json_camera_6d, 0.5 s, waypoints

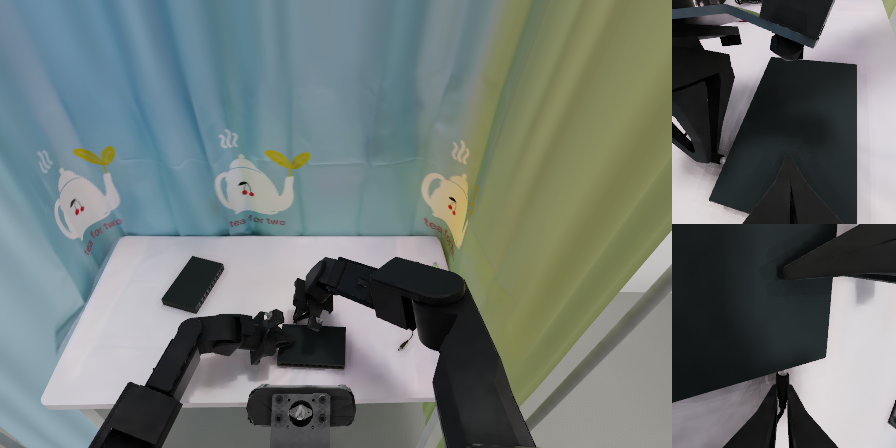R -97 232 1020, -52 70 50, -85 -40 -33, 7. L -107 277 953, 80 26 54, 19 74 -64, 0. Camera 901, 3 -72 -70
{"right": {"position": [-0.097, 0.232, 1.020], "rotation": [0.035, 0.596, -0.802, -0.854, -0.399, -0.334], "gripper": 0.007}, "left": {"position": [-0.107, 0.277, 0.953], "rotation": [0.567, -0.619, -0.544, 0.195, 0.742, -0.641], "gripper": 0.000}}

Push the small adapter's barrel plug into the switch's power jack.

{"right": {"position": [-0.101, 0.249, 1.012], "rotation": [0.044, 0.584, -0.811, -0.854, -0.400, -0.334], "gripper": 0.000}, "left": {"position": [-0.116, 0.304, 0.962], "rotation": [0.601, -0.631, -0.491, 0.198, 0.713, -0.673], "gripper": 0.000}}
